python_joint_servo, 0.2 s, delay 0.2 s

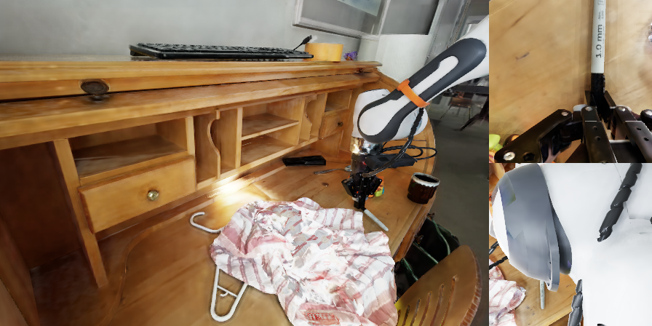R joints -34 37 6 -107 -3 134 13, 517 -264 14, -16 12 -98, 64 77 -1, 13. Camera 461 467 439, 52 -74 -43, -81 -59 4
arm.servo_j([-0.586, 0.640, 0.107, -1.874, -0.047, 2.332, 0.221])
arm.gripper.move(0.013)

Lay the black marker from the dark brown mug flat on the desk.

arm.servo_j([-0.590, 0.637, 0.110, -1.881, -0.042, 2.339, 0.218])
arm.gripper.move(0.033)
